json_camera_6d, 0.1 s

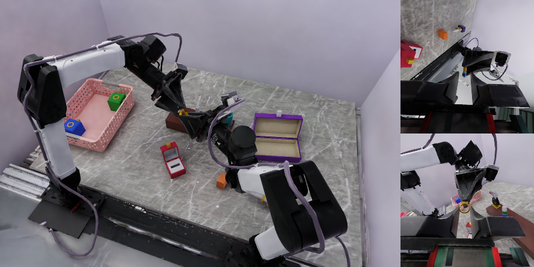R -38 -51 753, -67 -70 25, 60 -31 74, 28. L -59 -75 768, 79 61 8, 50 -57 -65, 32. Camera 799, -1 -62 -78
{"right": {"position": [-0.038, -0.051, 0.753], "rotation": [0.432, -0.647, -0.629, 0.601, -0.314, 0.735], "gripper": 0.028}, "left": {"position": [-0.059, -0.075, 0.768], "rotation": [0.357, -0.551, 0.755, 0.505, -0.566, -0.652], "gripper": 0.032}}

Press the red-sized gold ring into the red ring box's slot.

{"right": {"position": [-0.038, -0.051, 0.753], "rotation": [0.432, -0.646, -0.629, 0.601, -0.314, 0.735], "gripper": 0.000}, "left": {"position": [-0.059, -0.075, 0.770], "rotation": [0.355, -0.550, 0.756, 0.505, -0.568, -0.650], "gripper": 0.033}}
